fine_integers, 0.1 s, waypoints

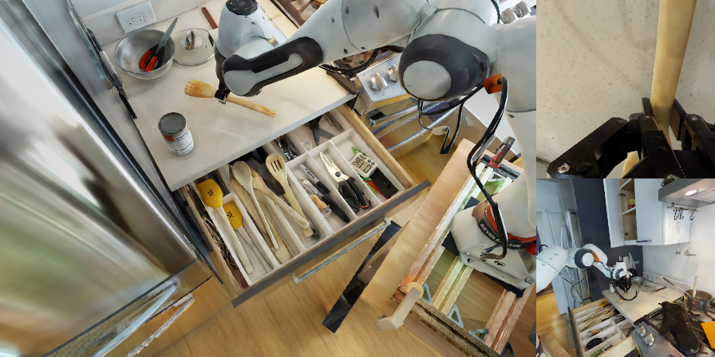R 784 97 49, 22 9 -97, -37 93 0, 21. Camera 247 537 880, 28 -34 -90, -77 -63 0
78379,9739,4920,-5426,28537,710,2084

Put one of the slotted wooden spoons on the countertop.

79818,10232,3492,-5956,28589,735,46
